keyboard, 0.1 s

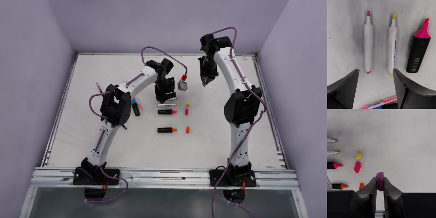R 199 782 575, 0 97 22, 100 0 0, 11. L -4 904 565, 31 95 4, 7 2 -100, 55. Camera 954, 0 88 48, 100 0 0

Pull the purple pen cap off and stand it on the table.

R> a6 f6 w1 x11 L> a8 r2 s3 q4
